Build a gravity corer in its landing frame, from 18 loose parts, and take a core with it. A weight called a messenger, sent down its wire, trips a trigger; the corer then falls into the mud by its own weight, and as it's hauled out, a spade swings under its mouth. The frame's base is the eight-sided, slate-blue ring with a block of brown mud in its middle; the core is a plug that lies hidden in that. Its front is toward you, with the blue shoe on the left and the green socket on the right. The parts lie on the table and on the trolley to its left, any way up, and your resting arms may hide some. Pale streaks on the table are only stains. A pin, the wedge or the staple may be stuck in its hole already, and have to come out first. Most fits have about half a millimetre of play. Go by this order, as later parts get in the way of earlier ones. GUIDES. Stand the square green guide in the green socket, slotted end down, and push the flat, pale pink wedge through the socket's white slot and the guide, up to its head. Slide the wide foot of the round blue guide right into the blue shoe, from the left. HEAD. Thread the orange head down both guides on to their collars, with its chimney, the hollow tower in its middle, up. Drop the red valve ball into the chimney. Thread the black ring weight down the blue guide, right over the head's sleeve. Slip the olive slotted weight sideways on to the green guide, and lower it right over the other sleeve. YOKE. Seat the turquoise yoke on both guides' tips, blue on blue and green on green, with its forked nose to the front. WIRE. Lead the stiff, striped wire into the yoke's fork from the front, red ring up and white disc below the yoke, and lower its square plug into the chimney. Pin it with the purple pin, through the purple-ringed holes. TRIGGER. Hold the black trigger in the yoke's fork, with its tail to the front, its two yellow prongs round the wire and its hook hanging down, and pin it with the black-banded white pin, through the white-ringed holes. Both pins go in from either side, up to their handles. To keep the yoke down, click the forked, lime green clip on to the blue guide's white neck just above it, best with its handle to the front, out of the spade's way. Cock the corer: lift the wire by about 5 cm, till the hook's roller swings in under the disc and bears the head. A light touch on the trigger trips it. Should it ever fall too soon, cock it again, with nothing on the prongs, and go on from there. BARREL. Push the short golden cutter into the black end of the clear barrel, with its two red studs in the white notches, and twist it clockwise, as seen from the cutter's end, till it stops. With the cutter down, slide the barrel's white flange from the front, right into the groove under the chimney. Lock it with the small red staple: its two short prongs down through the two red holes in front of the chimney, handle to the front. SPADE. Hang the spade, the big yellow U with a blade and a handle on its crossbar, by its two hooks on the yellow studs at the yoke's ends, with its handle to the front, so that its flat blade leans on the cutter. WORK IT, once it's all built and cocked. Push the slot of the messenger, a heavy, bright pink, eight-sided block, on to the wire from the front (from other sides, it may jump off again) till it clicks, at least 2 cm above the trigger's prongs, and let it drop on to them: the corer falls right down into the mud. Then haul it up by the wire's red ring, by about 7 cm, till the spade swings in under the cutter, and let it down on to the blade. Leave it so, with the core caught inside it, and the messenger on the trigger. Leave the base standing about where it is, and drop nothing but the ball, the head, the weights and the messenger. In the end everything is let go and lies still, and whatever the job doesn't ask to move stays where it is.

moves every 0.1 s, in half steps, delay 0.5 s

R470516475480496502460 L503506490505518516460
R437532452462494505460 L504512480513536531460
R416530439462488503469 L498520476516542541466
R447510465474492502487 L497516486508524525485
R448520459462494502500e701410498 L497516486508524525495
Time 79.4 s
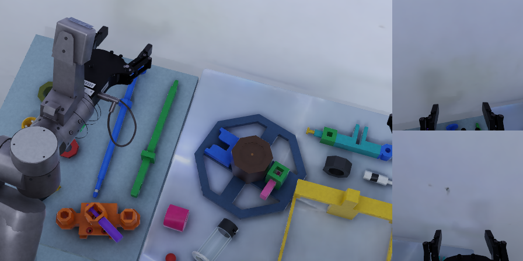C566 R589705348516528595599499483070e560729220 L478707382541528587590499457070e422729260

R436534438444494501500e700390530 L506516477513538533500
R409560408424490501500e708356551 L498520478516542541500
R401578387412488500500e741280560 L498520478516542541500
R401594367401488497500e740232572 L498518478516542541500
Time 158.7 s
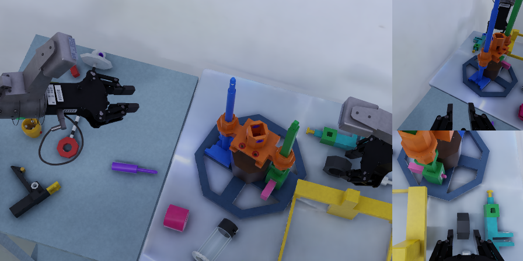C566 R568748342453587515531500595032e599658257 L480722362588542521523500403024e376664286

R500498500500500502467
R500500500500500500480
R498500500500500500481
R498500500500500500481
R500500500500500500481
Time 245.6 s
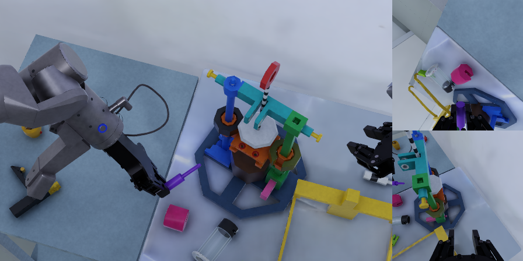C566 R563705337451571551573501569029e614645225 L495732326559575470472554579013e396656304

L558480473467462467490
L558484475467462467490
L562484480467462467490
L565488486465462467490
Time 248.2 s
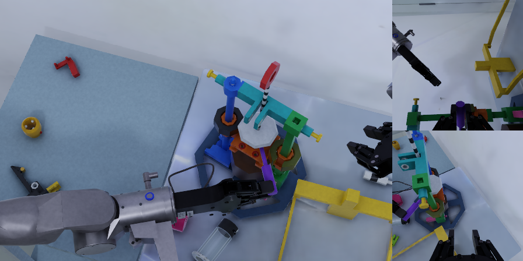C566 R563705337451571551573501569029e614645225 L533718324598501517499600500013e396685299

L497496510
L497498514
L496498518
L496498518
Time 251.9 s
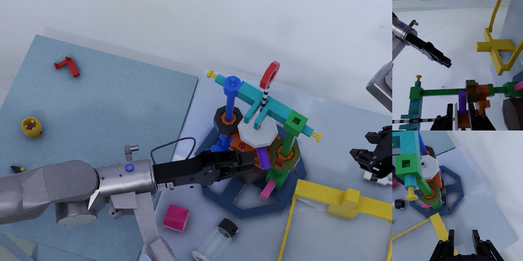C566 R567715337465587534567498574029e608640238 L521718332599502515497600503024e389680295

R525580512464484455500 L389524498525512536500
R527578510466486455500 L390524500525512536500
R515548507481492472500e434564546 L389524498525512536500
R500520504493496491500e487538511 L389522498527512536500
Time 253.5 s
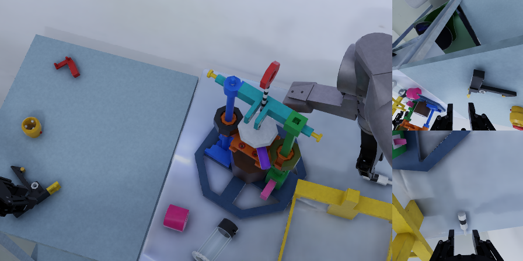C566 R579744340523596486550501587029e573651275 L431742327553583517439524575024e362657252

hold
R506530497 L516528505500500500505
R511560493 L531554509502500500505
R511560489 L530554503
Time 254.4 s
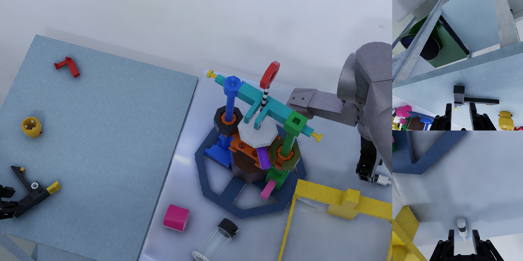C566 R581753340523596486550501587029e574656275 L431751328550585519439519577029e363656255

hold
hold
R500500500500500500471 L500502500500500500471
R500500500500500500471 L500502500500500500471
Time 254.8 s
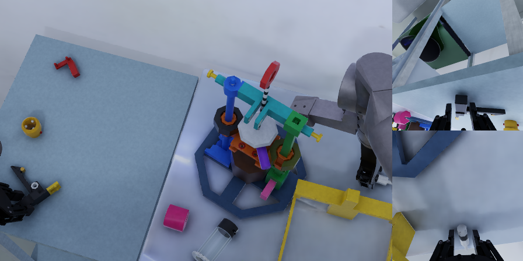C566 R581755339523596487550500586029e575658275 L432752328550585518439519577029e363657257

R500500500500500500483 L500500500500500500482
R500500500500500500488 L500500500500500500482
R500500500500500500488 L500500500500500500482
R500500500500500500488
hold
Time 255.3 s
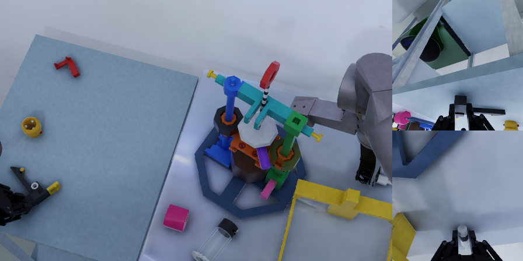C566 R581755339523596486550500586013e575658275 L432752328550585518439520577018e363657257

hold
R500476500 L500478500
R500454500 L500456500
R492454499510502523490 L522426504493498491490
R483468494516506545490 L545410506488496483490
R485470493521510554490 L561402510486496479490
R480468502525510554490 L569402508482496478490
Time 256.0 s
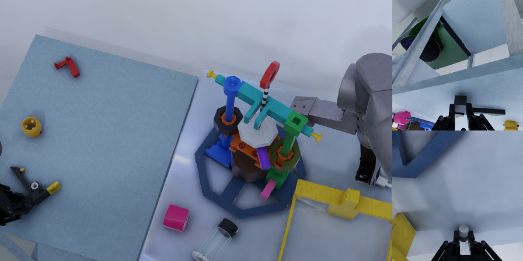C566 R581754339522596486550501586013e577657274 L432752327550585517439520576018e363657256

R483456508533510551490 L573402509482496476490
R487446511536510547490 L573404509482494476490
R495432511542512542490 L579410509477494472490
R501422512546514538490 L585416508475494470490
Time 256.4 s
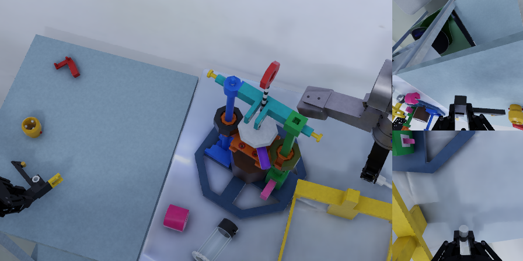C566 R577747338497600495552506585013e589653266 L439736327557581511439533572018e363657256

R511410509547516532490 L589426508475494470490
R519406506549518528490 L591428506473494470490
R522404500552522519490 L593430503473494468490
R526408494553524513490e527528381 L593430505473494468490
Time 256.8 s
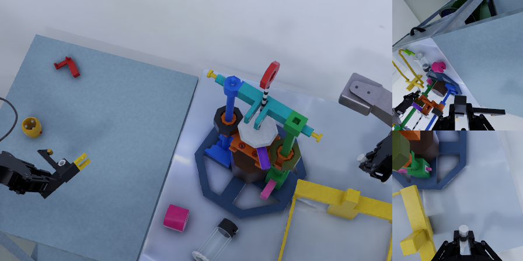C566 R574736341465591522556502583013e605655249 L454718327571570501444556561018e364659262

R509414485553526509490e516528388 L593434505471494469490
R500422482551528505490 L595436503471494469490
R462430475549526508490 L600450501469492467490
R437432476549526510490 L604462500467492465490e535538549
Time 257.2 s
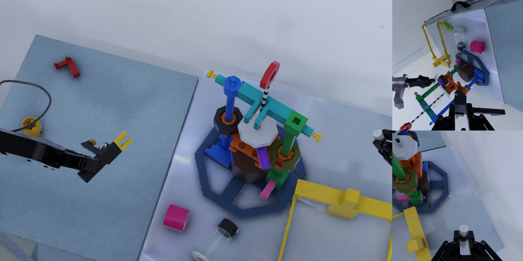C566 R578717344455568557568485572013e615658227 L473703328585551493457578545018e368661271

R411440472544520520490 L608482498464494463490e543552550
R401448471541516528490 L610488498464494461490
R405454471534514539490 L586512496478496476490
R409456470528510548490 L564532492489498491490
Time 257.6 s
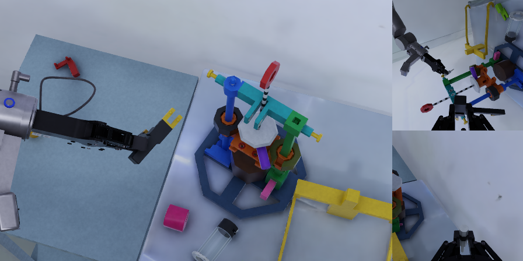C566 R577697342470533590583463541013e618662209 L495688330597524490478595520018e374666282

R429464472521510552490 L532522497
R439472475517508555490 L512506495
R454480478513506557490e486552549
R462486481511506557490e482558548
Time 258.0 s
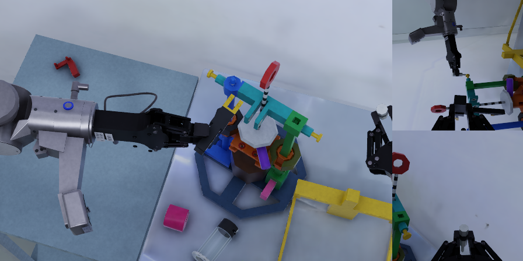C566 R560683338481498598595474518013e617665209 L514688330600502492498600501018e381673290

R476498482508506560490
R476506484506504560490
R481512488504506560490
R479516490504504560490
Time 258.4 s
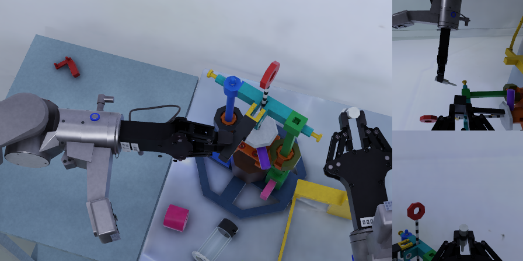C566 R551675333493479598599511509013e615673219 L517690329600502492498600500018e384676292

R479524490502504560490e458582522
R483532492500504560490e451594509
R485542491498504562490
R483546492498506562490
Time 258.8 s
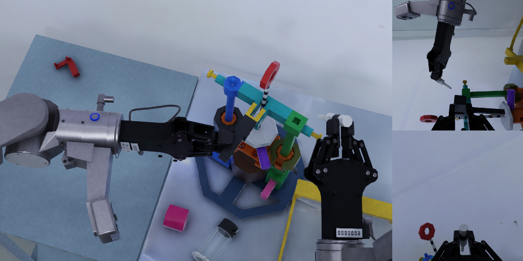C566 R549676330507475597588547506013e611683226 L517690329600501492499600500018e384676292

R475548492498506560490e425596493
R471550493496506561490e414600478
R473558488494508563490
R469556489496506563490
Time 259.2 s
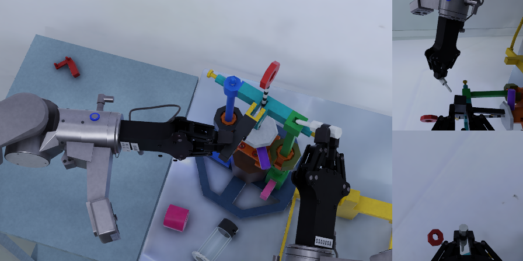C566 R546681328521481596556583504013e600700230 L517689329600501492499600500018e384676292

R481542514496504545490e432550484
R498526538496502524490e455528496
R509512527499504510490
R507502507
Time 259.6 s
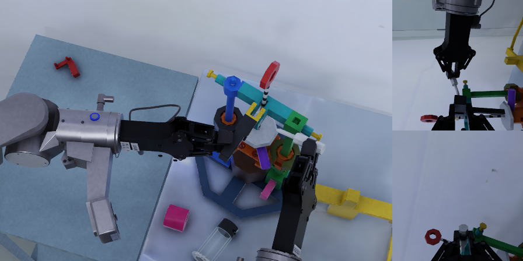C566 R540690326531494595516599501013e587714229 L517689329600501492499600500018e384676292

hold
hold
hold
hold
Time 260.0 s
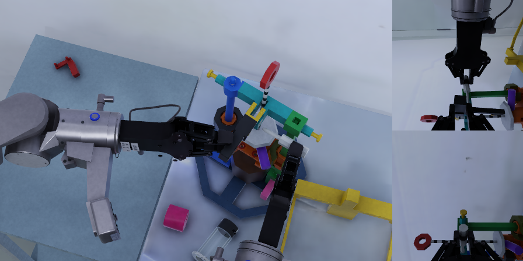C566 R539695331533501594500600499013e579720228 L517689329600501492499600500018e384676292

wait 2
L500500500497500494490
L498500500495500488490
L500506500493500487490
L502506500493502487490
L504506504495502492490
L507506507
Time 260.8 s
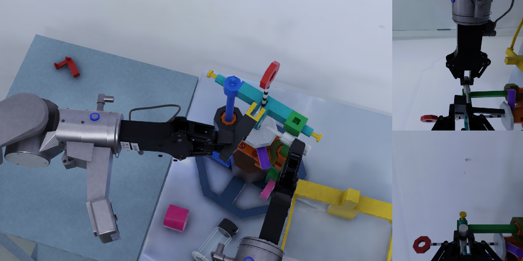C566 R539695331534500594500600500013e578721229 L516689329600499492501600499018e384676292

L507504507
L507502505
L506500503
L504500502
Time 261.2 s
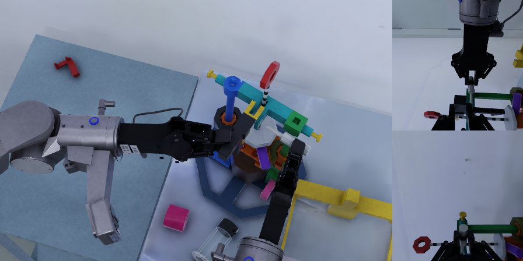C566 R539695331534500594500600500013e578721229 L517689330599490492509599496018e385679293

L504500504
L504500504
L509500507
L509500511
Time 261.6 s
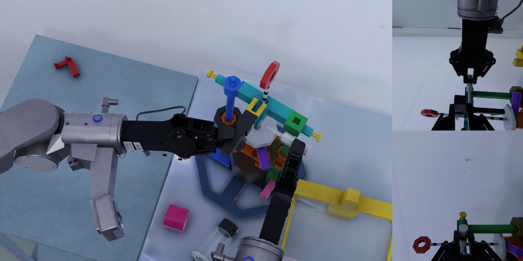C566 R539695331534500594500600500013e578721229 L517690331599490492509599495018e387679294

L509500513
L509500513
L507500509
L504498504
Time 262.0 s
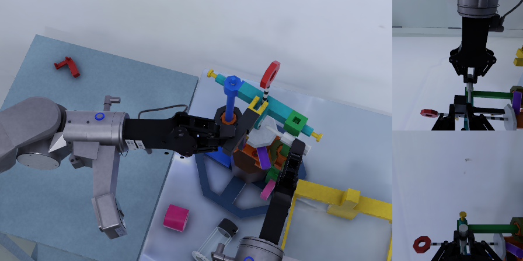C566 R539695331534500594500600500013e578721229 L518690332599490492509599495018e388680294

hold
hold
hold
R494500503
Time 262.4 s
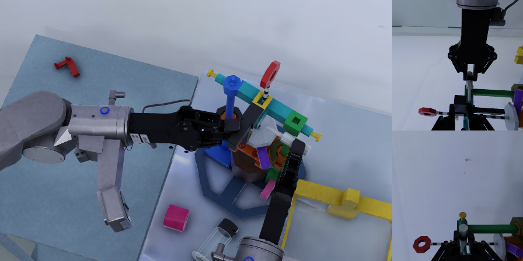C566 R539695331534500594500600500013e578721229 L520690334599490492509599495018e389680296

R491500507
R491500507
R492500505e464524475
R494498503e457528466
R496512500
R496508502
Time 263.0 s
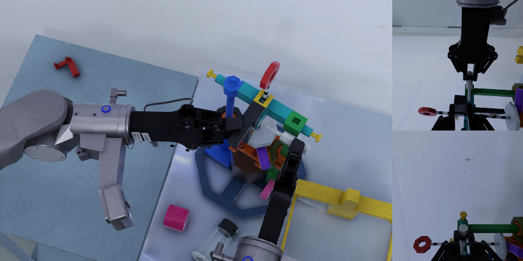C566 R538695331534500594500600500013e576722228 L520690334599490492509599495018e390680296

R494502505e468516479
R492500505e457522472
R494506503
R492504505
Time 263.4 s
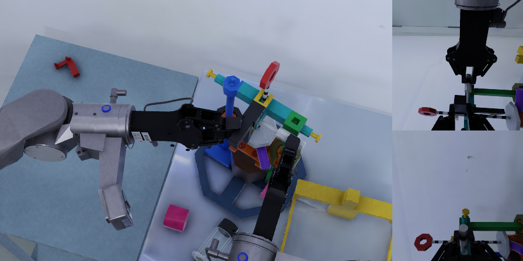C566 R538694332534500594500600500013e571725225 L520690335599490492509599495018e390680296

R493500507e466512485
R489500507e458514482
R488504505
R487502507
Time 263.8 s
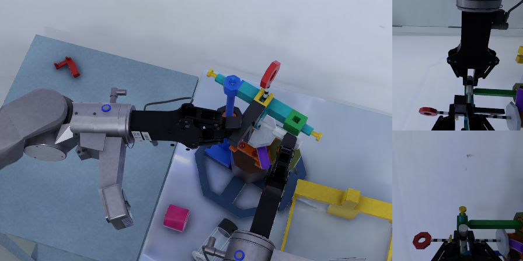C566 R536695333534500594500600500013e565728222 L520690335599490492509599495018e390680296

R487502509
R485500509e472506499
R485500509e470506497
R487502509
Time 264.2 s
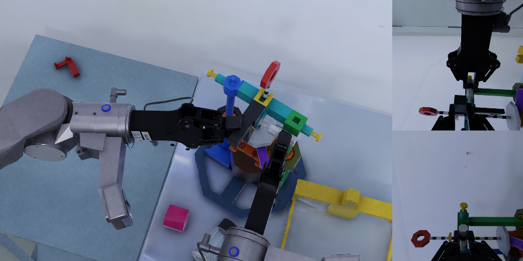C566 R534695334534500594500600500013e559729221 L520690335599490492509599495018e390680296

R493502507
R494500503
R500500500
hold
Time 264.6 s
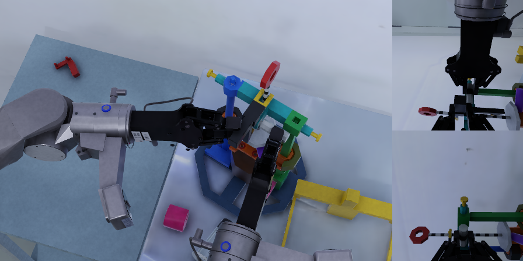C566 R532695336534500594500600500013e556730221 L520690335599491492509599495018e390680296

hold
hold
hold
R498500500500500500514 L500500500500500500514
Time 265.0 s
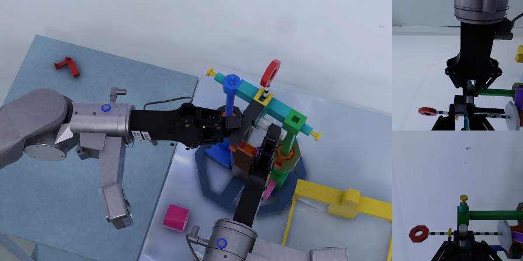C566 R532695336534500594500600500013e554730221 L520690335599491492509599495018e390680296

R498500500500500500512 L500500500500500500512
R500500500500500500510 L500500500500500500510
hold
hold
hold
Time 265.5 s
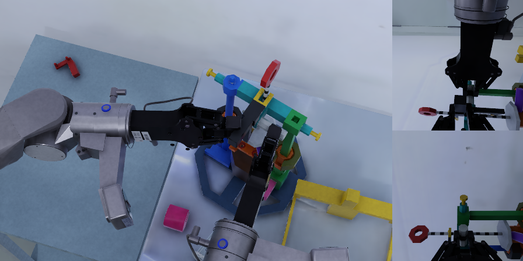C566 R532695336534500594500600500018e554730221 L520690334599490492509599495023e390680296

hold
hold
hold
R489500471 L480502502
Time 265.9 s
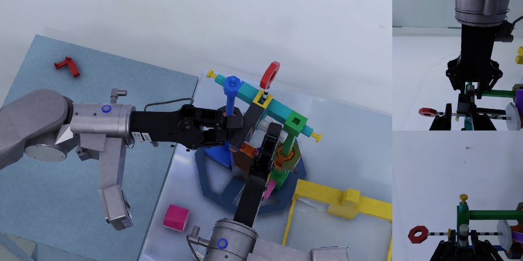C566 R532695336534500594500600500024e554730219 L520690334599490492509599495029e389680296

R479500442502502498500 L462504503
R481504448508500477500 L448508505
R493506467514498455500 L448508505
R503506484517498442500e553492461 L468506503
R503506492519496442500e551490467 L488502501
R501508494519496442500
R501506494521496442500
R495502492521492442500
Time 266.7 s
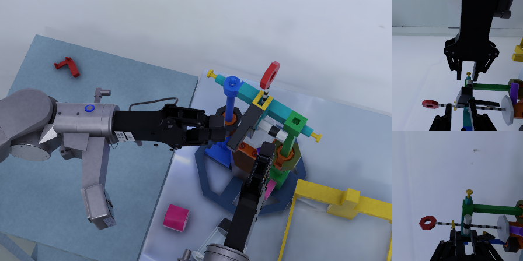C566 R529693327534487593516598507024e557730214 L512691335599490492509599495029e386679293

R491500491521490442500
R489500489521488442500e557474489
R489502489521488442500e553472489
R495508488519488444500
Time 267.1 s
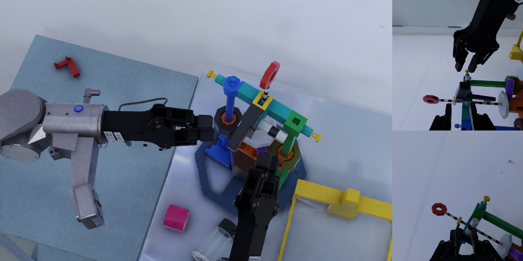C566 R529692326520462590553581523024e569727209 L510691335599491492509599495029e385678292

R493508489519486442500
R493508489521486442500
R493510489521486442500e548462502
R495514488519484442500e544460502
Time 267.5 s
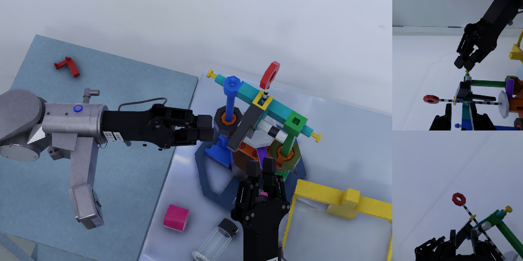C566 R525692323489444582580544541024e583721209 L510691335599490492509599495029e384678292

R499512490519484444500
R503512492521484444500
R503512492521484442500
R505512491519486442500
